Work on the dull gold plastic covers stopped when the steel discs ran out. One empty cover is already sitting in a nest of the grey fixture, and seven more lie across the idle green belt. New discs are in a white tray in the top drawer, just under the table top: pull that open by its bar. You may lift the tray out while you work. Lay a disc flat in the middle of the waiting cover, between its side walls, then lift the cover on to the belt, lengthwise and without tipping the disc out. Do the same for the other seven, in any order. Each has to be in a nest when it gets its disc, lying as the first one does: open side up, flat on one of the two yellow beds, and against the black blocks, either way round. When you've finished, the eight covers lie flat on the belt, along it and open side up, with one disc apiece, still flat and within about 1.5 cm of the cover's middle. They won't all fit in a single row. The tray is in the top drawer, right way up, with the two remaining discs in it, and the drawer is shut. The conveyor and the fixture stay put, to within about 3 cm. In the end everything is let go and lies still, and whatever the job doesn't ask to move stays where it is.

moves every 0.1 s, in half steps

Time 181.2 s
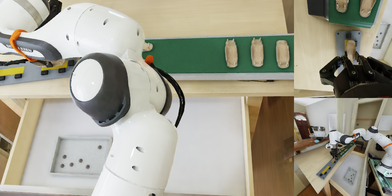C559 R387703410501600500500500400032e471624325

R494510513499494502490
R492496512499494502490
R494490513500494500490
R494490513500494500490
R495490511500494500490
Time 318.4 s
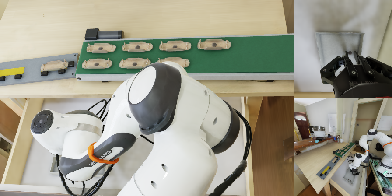C559 R404763340500600500490500400027e497629315

R500510500
R500510500
R500508500
R500506500
R500506500
R500506500
R500506500
R500506500
R500506500
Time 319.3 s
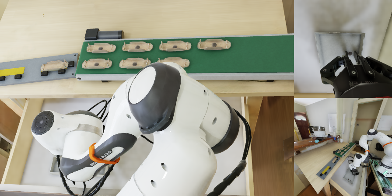C559 R404763340500600500490500400027e497630316

R500506500499500502478
R500506500499500502478
R500506500500500500481
R502506501500500500491
R504506502500500500492
R504506502500500500492
R504506502500500500492
R504506502
R504506502
R504506502
R504506502
R504488502
R504472502
R502422501
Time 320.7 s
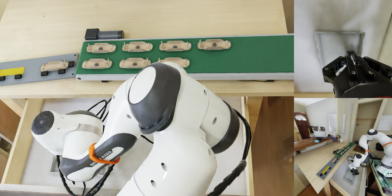C559 R403763340499600500490500401014e497629315

R502372501
R502328501499510497490
R513308500497516492490
R516312512497542488490
R516324523497566488490
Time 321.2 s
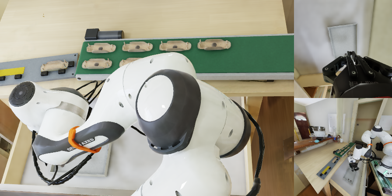C559 R397733346493600500473499404014e501618306

R513350537496590485490
R508368548495604487490
R505380558495612487490
R503384563494614488490
R499386581493614488490
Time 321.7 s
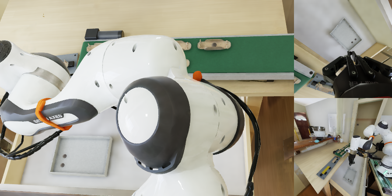C559 R394709359493600501418495443014e496606301

R494388597493614488490
R486402622494598486490
R480416639494580486490
R478442653495552487490
R476460661494532488490
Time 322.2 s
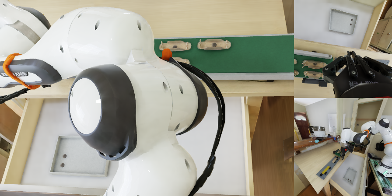C559 R391695383495600503400496492014e483601305

R478484653494516490490
R476502644490510493490
R478532596488502497490
R483560558487498498490
R493564523487494498490
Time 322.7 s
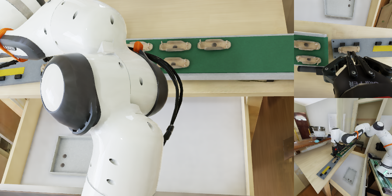C559 R387699409500600504400499503014e467611319

R498554504489492499490
R500526496491492500490
R501504494494492499490
R499490493496492500490
R499486493496492498490
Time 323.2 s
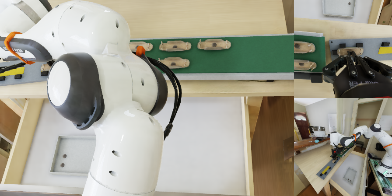C559 R387706411499600502400499504014e467616322

R498486490496492498490
R498486490496492498490
R501488489495492497490
R503490488495496497490
R503490490
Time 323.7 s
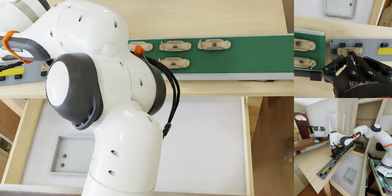C559 R387705410500600501400500500014e466616322

R502494492
R501496494
R501498494
hold
hold
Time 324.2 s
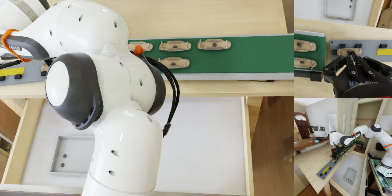C559 R387705409500600500400500500014e466616322

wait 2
R502506501500498500490
R501514503500494500490
R501520503
R500524500
R499524502
